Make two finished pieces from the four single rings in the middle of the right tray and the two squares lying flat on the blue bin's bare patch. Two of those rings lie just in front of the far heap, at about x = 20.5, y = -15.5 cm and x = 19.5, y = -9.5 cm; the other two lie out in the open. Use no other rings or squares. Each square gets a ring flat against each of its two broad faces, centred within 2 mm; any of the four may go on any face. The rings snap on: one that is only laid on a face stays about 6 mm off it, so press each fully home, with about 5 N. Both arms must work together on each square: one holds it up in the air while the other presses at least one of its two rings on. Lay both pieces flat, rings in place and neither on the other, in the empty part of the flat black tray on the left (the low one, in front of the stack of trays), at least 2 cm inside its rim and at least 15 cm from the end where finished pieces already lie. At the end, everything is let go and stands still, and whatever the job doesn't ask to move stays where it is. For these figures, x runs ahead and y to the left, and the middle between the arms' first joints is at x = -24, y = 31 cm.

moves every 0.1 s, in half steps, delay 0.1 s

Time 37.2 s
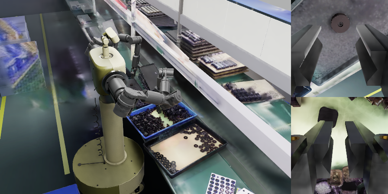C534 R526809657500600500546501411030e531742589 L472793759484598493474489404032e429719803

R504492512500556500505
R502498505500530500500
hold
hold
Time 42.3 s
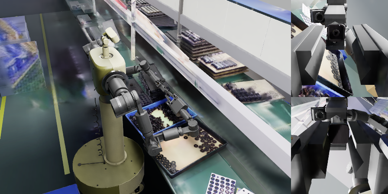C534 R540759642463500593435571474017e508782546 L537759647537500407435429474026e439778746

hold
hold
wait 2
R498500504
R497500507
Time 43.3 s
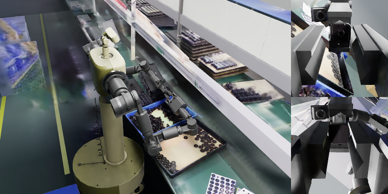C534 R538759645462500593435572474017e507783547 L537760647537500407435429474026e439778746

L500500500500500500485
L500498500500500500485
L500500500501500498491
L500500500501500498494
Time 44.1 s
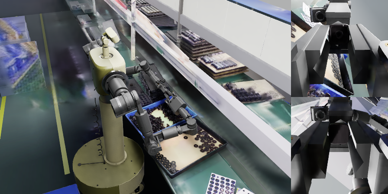C534 R538759646463500593435571474018e507783548 L537760647537500407434429474017e439778746

R502500494500500500513
R505500489
R514500465496500494500
R526502442490500487500
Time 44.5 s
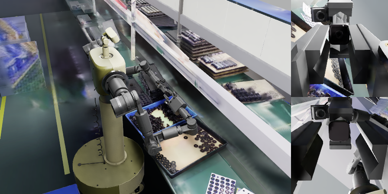C534 R539759644462501593436572473032e509781546 L537760647537500407434429474017e439778746

R540506419471498464500
R549506401455494445500
R560524395447488435500
R565544395442482431500
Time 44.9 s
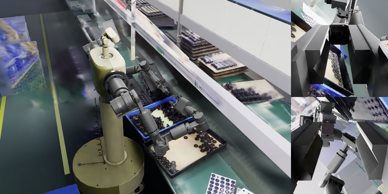C534 R547761625464534587460579453032e523772533 L537760647537500407434429474017e439778746

R568572392440476435500
R568596392437472437500
R562604400435468443500
R562606407434464449500
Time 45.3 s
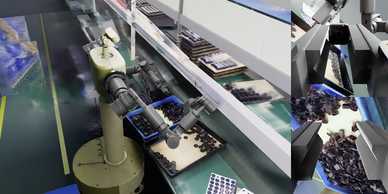C534 R562782601482587547515550414032e538753525 L537760647537500407434429474017e439778746

R545608432437464459500
R531606456439464464500
R515592480459474479500
R505578493480488492500
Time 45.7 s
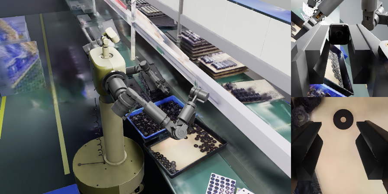C534 R569803589499600507543507410032e542749528 L537760647537500407434429474017e439778746

R500548500493496497500
R497524501
R500510500
hold
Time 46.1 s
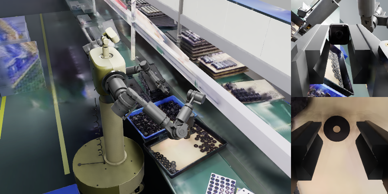C534 R570811589502600501546500411032e540752530 L537760647537500407434429474017e439778746

hold
hold
R497506501
R497512503
R499514502
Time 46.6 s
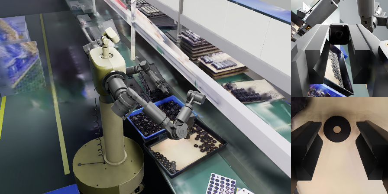C534 R570812589502600501546500411032e540752530 L537760647537500407434429474017e439778746

R499512502
R500506500
R500502500
hold
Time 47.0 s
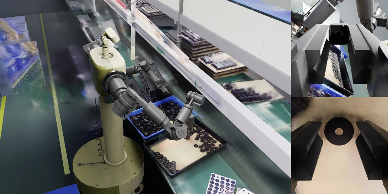C534 R570814590502600501546500411032e539753530 L537760647537500407434429474017e439778746

hold
R500504500
R500506500
R498506499
R498506499
R500506500500500500486
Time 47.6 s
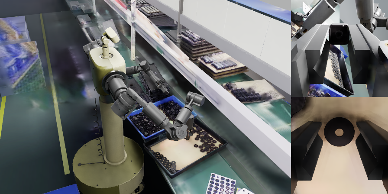C534 R569815590502600501546500411032e539753530 L537760647537500407434429474017e439778746

R500502500500500500486
R500500500500500500491
R500500500
hold
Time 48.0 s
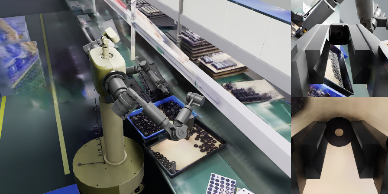C534 R570815589502600501546500411023e539753530 L537760647537500407434429474017e439778746

hold
R497492501500500500506
R500482500
R500466500
R500452500
R487454510
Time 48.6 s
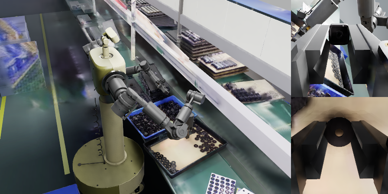C534 R569811589502600501546500411023e540752531 L537760647537500407434429474017e439778746

R475462518500496500500
R454480533500494500500
R438496546499494502500
R433500548499492502500
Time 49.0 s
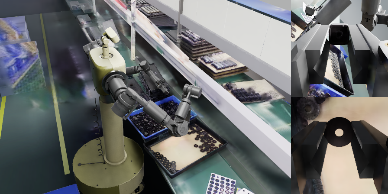C534 R562804595502600501548500412023e542751536 L537760647537500407434429474017e439778746

R430500549499492502500
R436500545499494502500
R443500539499494502500
R466504525
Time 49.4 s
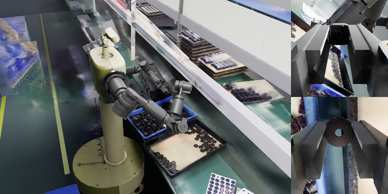C534 R546804606500600500552500415023e540754546 L537760647537500407434429474017e439778746

R487506510
R497512503
R497518501e503498488
R500512500e505494489
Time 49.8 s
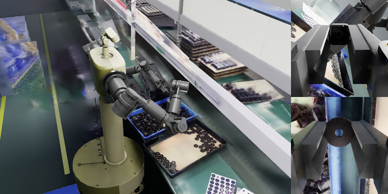C534 R545805607500600500553500415023e539755548 L537760647537500407434429474017e439778746

R501512503
R499512502
R499512502
R501512503
R498512504
R499512502
R501512503
R498512504
R499512502
R501512503
R498512504
R499512502
R501512503
R498512504
R499506502
R499498502
R498496506
R498496506
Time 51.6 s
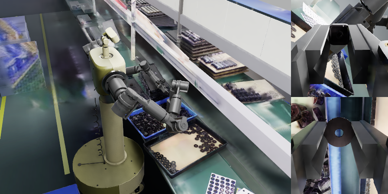C534 R545805607500600500553500415023e540754547 L537760647537500407434429474017e439778746

R497500503
R497504503
R499508502
R500512500e504494491
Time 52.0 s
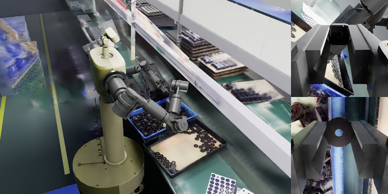C534 R544805608500600500553500415023e540754548 L537760647537500407434429474017e439778746

R500510500e505492489
R501510503
R499510502
R499508502
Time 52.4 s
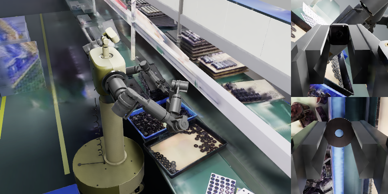C534 R544806608500600500553500415023e540753547 L537760647537500407434429474017e439778746

R500508504
R498506504
R499508502
R502506501
R499504502
R499504502
R499504502
R500504500
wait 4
R499494502
R499486502
R499456502502502501500
R500426504506504502500
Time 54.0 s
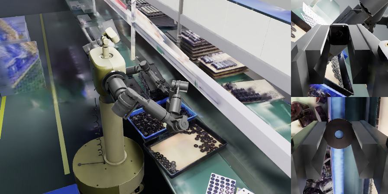C534 R544804607499600500553500415023e541753546 L537760647537500407434429474017e439778746

R499406519526516511500
R496394531546530521500
R496392542557538536500e500506437
R493394553564542545500e483526435
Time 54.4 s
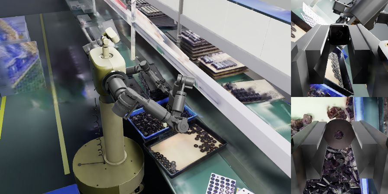C534 R543783614489596526536528411023e543751544 L537760647537500407434429474017e439778746

R494402558565542552500
R492414557563538558500
R492444557560532565500
R494472558560526570500
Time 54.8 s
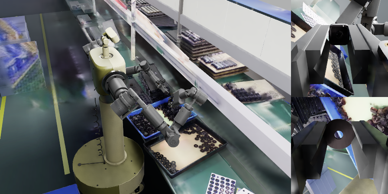C534 R542762626471563572489573432023e534762535 L537760647537500407434429474017e439778746

R491488555556520570500
R490494550554512569500
R492496542537506552500
R491498533523502533500
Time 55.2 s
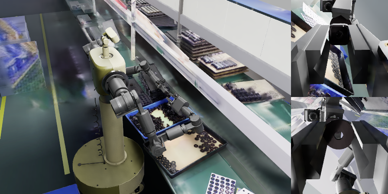C534 R541760637462511592443575467023e514779540 L537760647537500407434429474017e439778746

R494496521512500513500
R494500510
R498500506
hold
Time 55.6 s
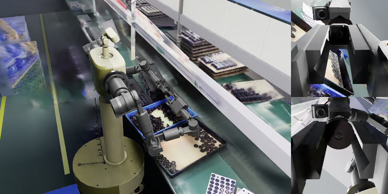C534 R540759641462500592436572473023e509782545 L537760647537500407434429474017e439778746

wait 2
R498500506
R495500511
R492500519
R490500524
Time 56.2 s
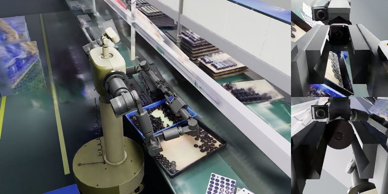C534 R539759644462500593435572473023e508782546 L537760647537500407434429474017e439778746

R493500517
R497500507
hold
hold
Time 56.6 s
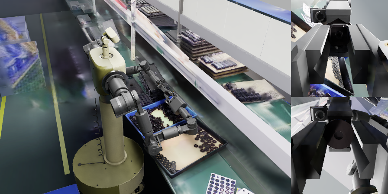C534 R538759646463500593435572474023e508782547 L537759647537499407435429474017e439778746

hold
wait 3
L500498500500500500515
L500500500500500500515
R502500494 L500500500500500500512
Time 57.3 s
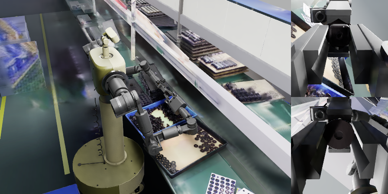C534 R538759646462500593435572474023e508782547 L537760647537500407435429474023e439778746

R506500485
R520500452494500498500
R535502419490502494500
R553506386468502478500
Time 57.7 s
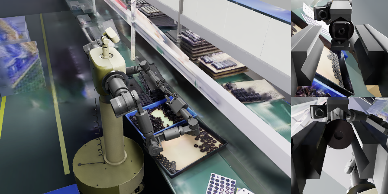C534 R542759637462504593437572471023e514778540 L537760647537500407435429474030e439778746

R566508365447500465500
R580522358438500457500
R588540354432498455500
R589564355429496456500
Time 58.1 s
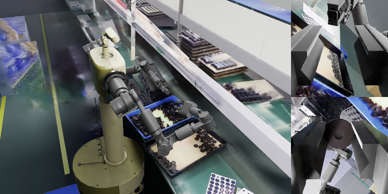C534 R555763611469547582455569443023e528765523 L537760647537500407435429474030e439778746

R590584353429494458500
R584592364428492460500
R580594373427492462500
R559594409432492466500e514484514
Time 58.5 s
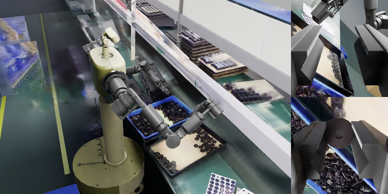C534 R576785578491593536480533408022e538747514 L537760647537500407435429474030e439778746

R539594441436492472500e507508535
R520582472460494481500
R506570492482496491500
R503544497493498497500
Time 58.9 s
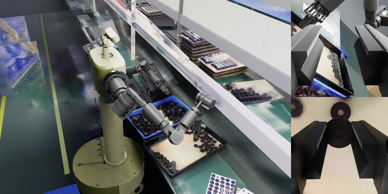C534 R581801569504600505486506401022e539747516 L537760647537500407435429474030e439778746

R500520500
R500506500
hold
hold
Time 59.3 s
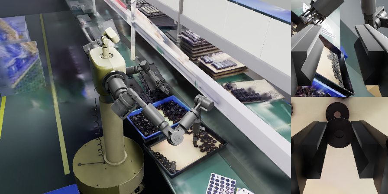C534 R581806569505600503487504401022e538749517 L537760647537500407435429474030e439778746

hold
R508508501
R514516502
R513518501
R511518500
R506512500
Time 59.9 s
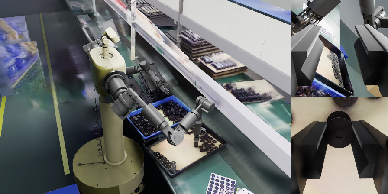C534 R584809570505600503487504401022e538750518 L537760647537500407435429474030e439778746

hold
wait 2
R500502500
R500506500
R498510499
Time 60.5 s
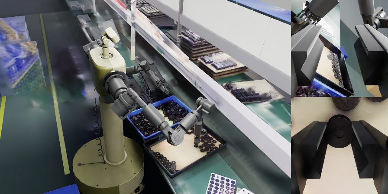C534 R584810570505600503487504401022e538750518 L537760647537500407435429474030e439778746

R500514500
R500514500
R500514500
R500510500
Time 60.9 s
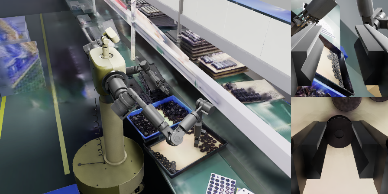C534 R584813570505600503487504401022e537751518 L537760647537500407435429474030e439778746

R501506498
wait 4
R500492500
R500482500
R497446503502500501500
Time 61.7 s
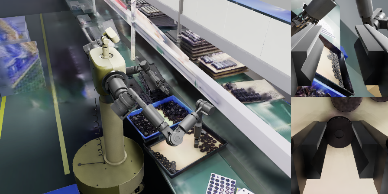C534 R584813570505600503487504401022e537751518 L537760647537500407435429474030e439778746

R495414507506502502500
R479392537526504511500
R460378566546506519500
R440374599561510529500
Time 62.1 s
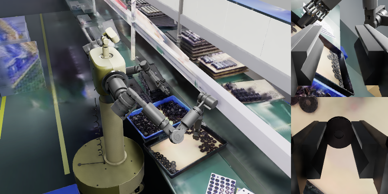C534 R579790578497597522484521404022e540747519 L537760647537500407435429474030e439778746

R423374626570510535500
R414386636571508538500
R412400637572506540500e469580565
R414432638572504540500e439606576
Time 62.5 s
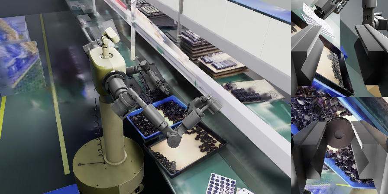C534 R562765606476568569464560428023e536756527 L537760647537500407435429474030e439778746

R411464639571504542500
R419486625566502544500
R425494614566500544500
R446496584547500534500
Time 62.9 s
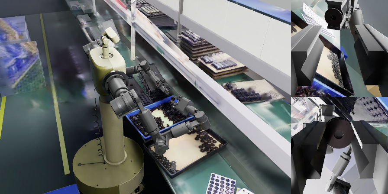C534 R546760630464522591445573460023e520775541 L537760647537500407435429474030e439778746

R467496555528500522500
R483496532513500510500
R492500514
R498500506
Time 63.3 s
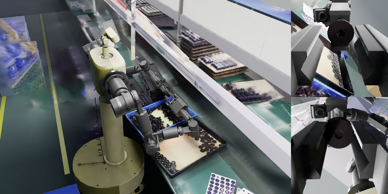C534 R540760641462500593435571473023e507783551 L537760647537500407435429474030e439778746

R499498502
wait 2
R498500506
R498500510
R495500517
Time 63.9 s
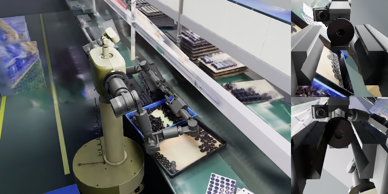C534 R540759642463500593435571474023e507783552 L537760647537500407435429474030e439778746

R491500522
R493500517
R496500509
R498498504 L500502500500500500488
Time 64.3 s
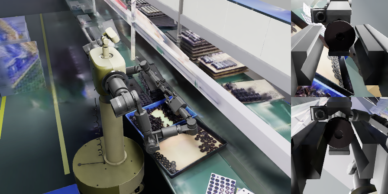C534 R538759646463500593435571474023e506783554 L537760647537500407435429474030e439778746

L500500500500500500488
L500500500500500500491
hold
hold
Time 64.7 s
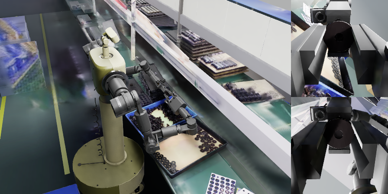C534 R538759646463500593435571474023e506783554 L537760647537500407435429474022e439778746

hold
R500500500500500500519 L500500500500500500506
R500500500500500500519
R503500493500500500514 L495500507
R505500487 L493500512
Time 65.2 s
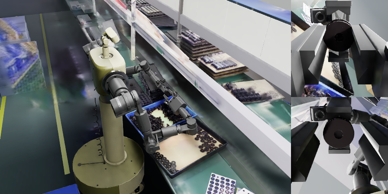C534 R538759646462500593435571474040e506783553 L537759647537499407434429474022e439777748

R510500476 L476502544510502506500
R514500465 L457502573519504512500
R514500465 L433504605534506518500
R513500469 L414506627545508527500
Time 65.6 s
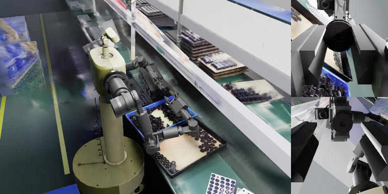C534 R541759639462500593435571474040e508782551 L527760662533516407442426466022e437770763

R508500481 L409506638551508528500
R502500494 L408506642551506528500
L407504643553504528500
L406504645553504528500
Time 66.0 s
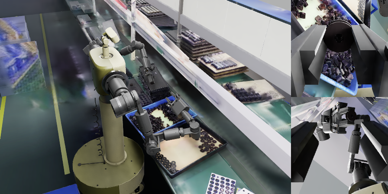C534 R542759637463500593434571474040e509782549 L510761688523552418454431444022e435750786

L407514648554502526500
L410526647553500528500
L414556646553500528500e485448515
L422580648554502526500e491484505
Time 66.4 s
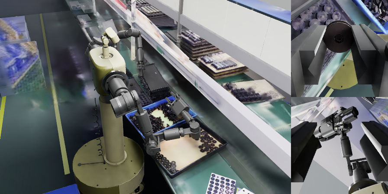C534 R542759637463500593434571474040e509782549 L487768723504586449467453418023e430717803

L433594626554502526500
L447598604553500524500
L465600565543500517500
L476600533531500513500
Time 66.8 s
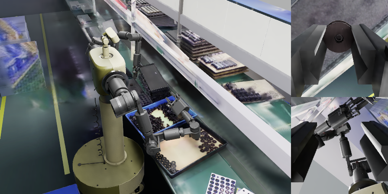C534 R542759637463500593434571474040e509782549 L475790746487598485474482405023e432717802

L487592512517500507500
L490586498506500502500
L493562497
L494538498e493558486
